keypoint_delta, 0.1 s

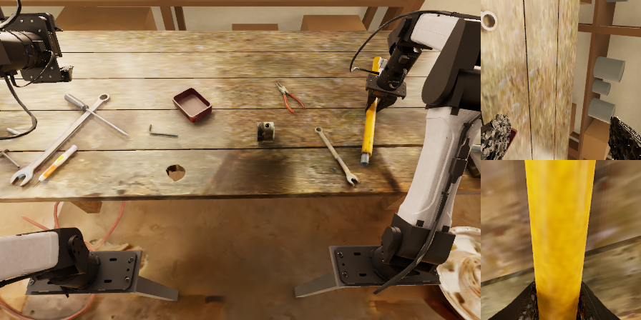R 410 546 534, -2 100 -5, 94 0 -35, 25. L -365 310 462, -8 54 84, -3 -84 54, 69. Camera 561, 1 85 53, 100 -1 0

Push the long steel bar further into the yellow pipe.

R500500501524500493476500511 L500500500500496502500504498
